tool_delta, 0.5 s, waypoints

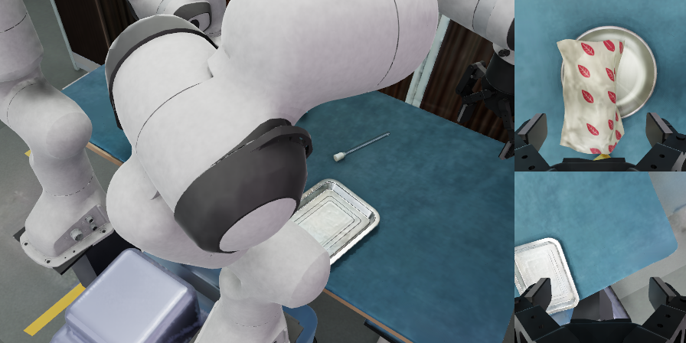R 365 510 530, 0 100 0, 43 0 -90, 85. L -115 787 990, 0 100 0, -66 0 -75, 85. Camera 909, 0 75 66, 100 0 0

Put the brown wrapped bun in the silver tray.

R500500500500500500499 L504491512500500501500
